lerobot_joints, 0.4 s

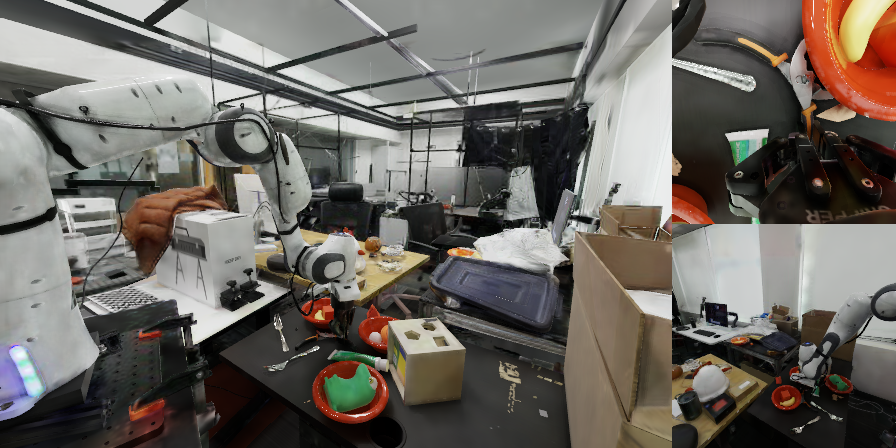R joints 8 69 -2 -89 0 159 72, 632 69 15, 0 0 -100, 92 40 0, 14. Camera 169 -561 548, 56 81 -20, 82 -57 0
{"j1.pos": 7.7, "j2.pos": 69.0, "j3.pos": -1.7, "j4.pos": -88.8, "j5.pos": -0.3, "j6.pos": 158.8, "j7.pos": 72.0, "grip.pos": 16}

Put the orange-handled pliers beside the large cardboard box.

{"j1.pos": 7.7, "j2.pos": 68.5, "j3.pos": -1.5, "j4.pos": -89.5, "j5.pos": -0.6, "j6.pos": 159.0, "j7.pos": 71.8, "grip.pos": 0}
